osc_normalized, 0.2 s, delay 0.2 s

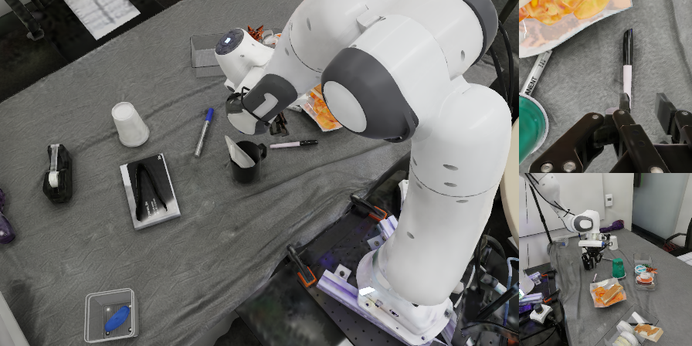R 449 -73 105, -22 -29 -93, -81 58 1, 28. Camera 14 371 1055, 35 -29 -89, -65 -76 -1

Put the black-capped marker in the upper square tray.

[-0.020, -0.032, -0.098, 0.000, 0.000, 0.000, 0.34]
